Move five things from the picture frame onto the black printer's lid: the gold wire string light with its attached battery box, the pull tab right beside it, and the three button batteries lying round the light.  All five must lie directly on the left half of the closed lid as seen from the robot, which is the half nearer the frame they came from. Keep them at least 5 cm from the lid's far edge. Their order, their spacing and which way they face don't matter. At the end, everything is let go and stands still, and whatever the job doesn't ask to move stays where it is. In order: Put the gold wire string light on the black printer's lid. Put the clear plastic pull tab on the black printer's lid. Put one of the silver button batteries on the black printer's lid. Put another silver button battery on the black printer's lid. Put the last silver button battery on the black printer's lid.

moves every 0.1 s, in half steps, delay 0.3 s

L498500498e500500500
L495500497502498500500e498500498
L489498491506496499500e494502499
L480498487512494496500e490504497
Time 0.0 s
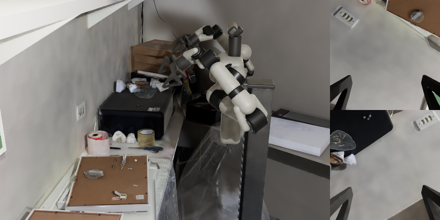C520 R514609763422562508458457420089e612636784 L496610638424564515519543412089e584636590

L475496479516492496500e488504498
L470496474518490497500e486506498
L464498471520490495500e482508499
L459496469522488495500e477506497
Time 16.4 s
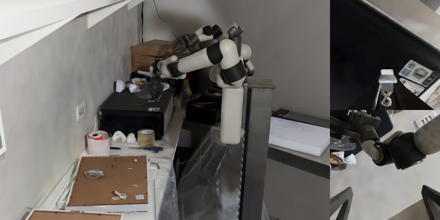C520 R514609763422562508458457420089e612636784 L487679772500600499537499407015e516608687

L505516503
L504518501
L502520502
L503516504
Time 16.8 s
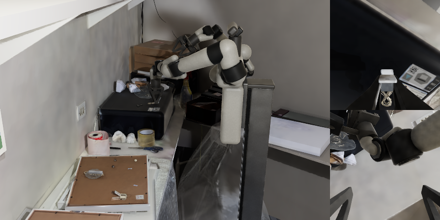C520 R514609763422562508458457420089e612636784 L487681772500600499537499407015e516608688

L503512504
L503510506
L503512504
L503512504
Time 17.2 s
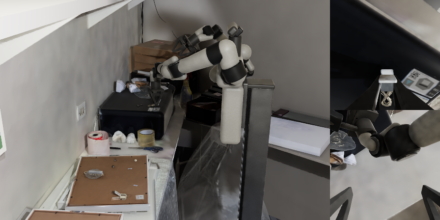C520 R514609763422562508458457420089e612636784 L487684772500600499537499407015e516609688

L503512504
L503512504
L502514502
L500500500
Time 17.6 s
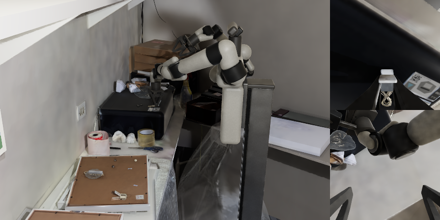C520 R514609763422562508458457420089e612636784 L487685772500600499537499407015e517610689

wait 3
L500502502500500500514
L500502502500500500512
L500502502500500500510
hold
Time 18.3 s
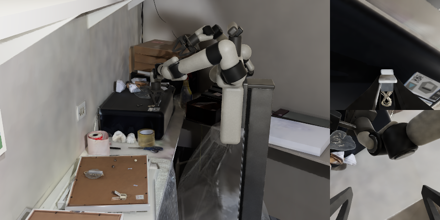C520 R514609763422562508458457420089e612636784 L487685772499600499537500407015e517610689

hold
hold
hold
L500486500
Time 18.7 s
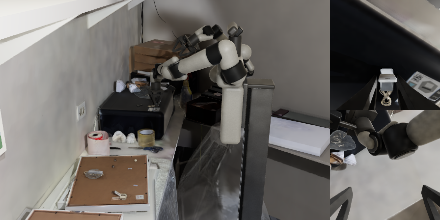C520 R514609763422562508458457420089e612636784 L487685772499600499537500407025e517610689

L500472500
L504446501
L502430500
L492446469
L485472439498500500500
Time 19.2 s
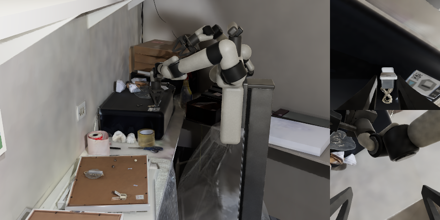C520 R514609763422562508458457420089e612636784 L487683773499600500536500407025e516608688

L474492417
L469500411496498503500e478470428
L476498418e485466433
L480492426498502502500
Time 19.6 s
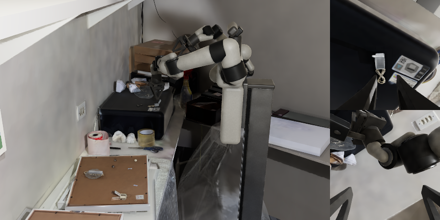C520 R514609763422562508458457420089e612636784 L488674768500600501534501406025e513603681

L480494426
L483500424498502500500
L483500424
L483498426500504500500
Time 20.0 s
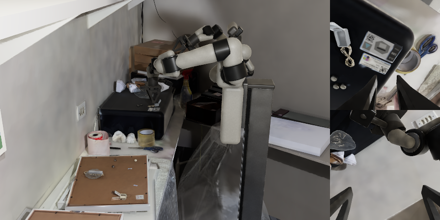C520 R514609763422562508458457420089e612636784 L483674753499600500534500406025e509599667

L483502426
L485504425
L485506425500502500500
L486504427
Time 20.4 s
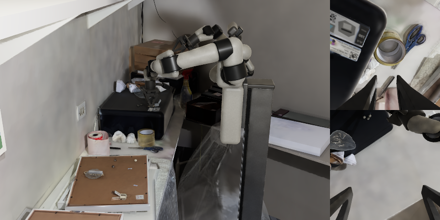C520 R514609763422562508458457420089e612636784 L480674738499600500532500405025e508596655

L485506425500502502500
L485506425498502502500
L486506427498504500500
L482506428
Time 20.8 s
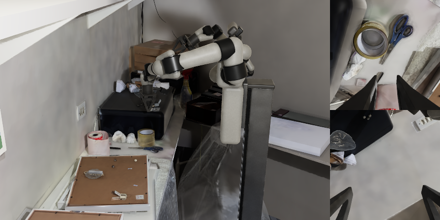C520 R514609763422562508458457420089e612636784 L477676724500600500530500405025e509594644

L484508428500502502500
L486510427500504502500
L486508427
L486508427
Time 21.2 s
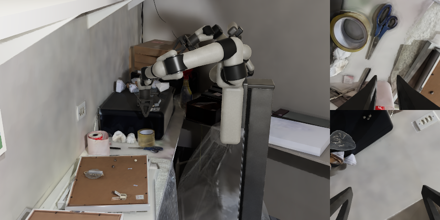C520 R514609763422562508458457420089e612636784 L475678710500600500529500404025e512592635

L486510427498502500500
L488510427498504500500
L486512427
L483514422498502502500
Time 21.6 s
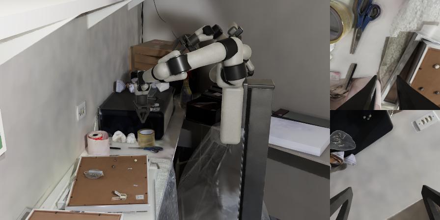C520 R514609763422562508458457420089e612636784 L472680698500600501527501404025e515591627

L483514424
L485516425
L485520425500502500500
L485520425
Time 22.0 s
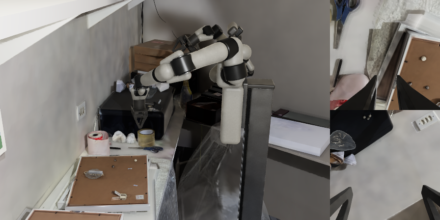C520 R514609763422562508458457420089e612636784 L469682683499600500524501403025e518590621

L487522425
L487520425498502498500
L488522427
L486522429500502500500
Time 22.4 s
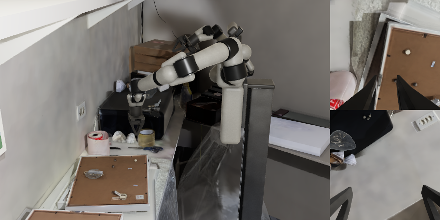C520 R514609763422562508458457420089e612636784 L466685669498600501522501403025e521590616

L485524433
L484524432500502502500
L487530433
L487532439500502500500
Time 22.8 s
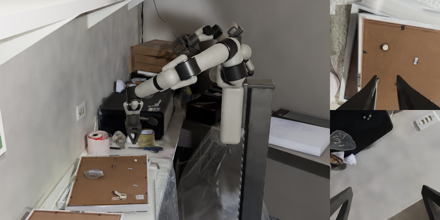C520 R514609763422562508458457420089e612636784 L464690655499600500520500402025e522592613

L493522463
L494524475
L493526481
L493530477498502500500
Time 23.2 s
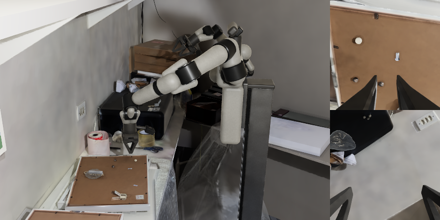C520 R514609763422562508458457420089e612636784 L461696643499600500519500402025e523595612

L498524484
L496520499
L496516503
L499518504
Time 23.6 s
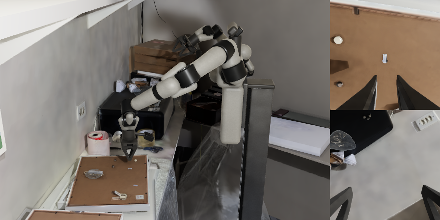C520 R514609763422562508458457420089e612636784 L461701637499600499519500402025e522599612

L496516503
L494514501
L494514503
L494512503
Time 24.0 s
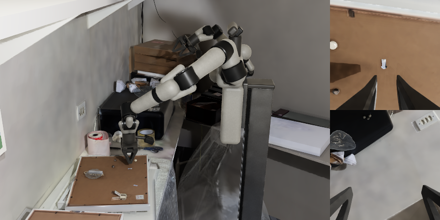C520 R514609763422562508458457420089e612636784 L461704637500600500518500402025e521601612

L492506503
L492502501
L490498501
L492498501
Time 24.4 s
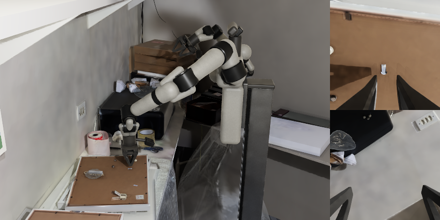C520 R514609763422562508458457420089e612636784 L462707637501600500517500401025e520603613

L492498501
L492498501
L494500501
hold
hold
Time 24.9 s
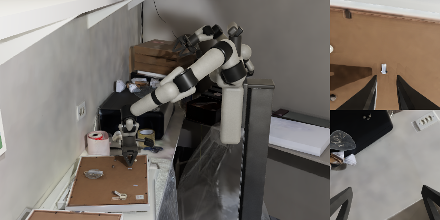C520 R514609763422562508458457420089e612636784 L461707637500600500518500402025e520603613

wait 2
L500506500
L500512502
L501516504
L501516506
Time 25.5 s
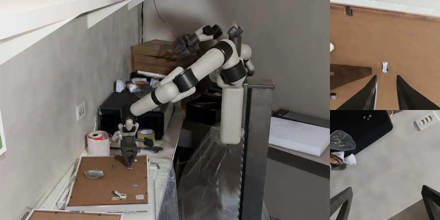C520 R514609763422562508458457420089e612636784 L460707637499600500518500402025e520603613

L499508506
L501510504
L500512502
L502512502
